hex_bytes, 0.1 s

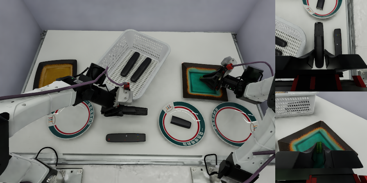R 332 677 440, -75 23 62, 64 0 77, 19. L -58 625 251, 75 66 -6, -7 0 -100, 35. Camera 707, 1 88 47, 100 -1 0

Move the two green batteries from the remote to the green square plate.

7DD80A8037E97E7817E90800800800800800800FFF
